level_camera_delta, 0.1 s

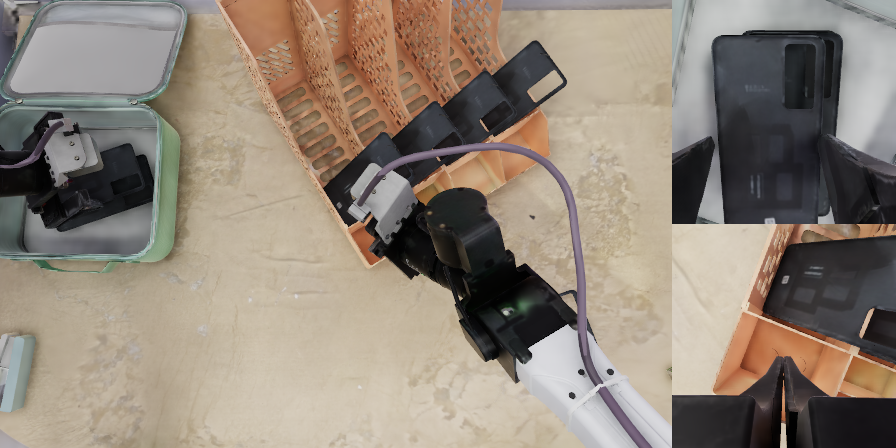R 46 621 74, -60 67 45, 60 0 80, 0. L -385 662 155, 51 82 25, 35 7 -94, 76. Camera 713, -2 99 13, 100 2 0

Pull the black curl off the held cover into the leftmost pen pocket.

R499498501501500500499 L509513491495501496484
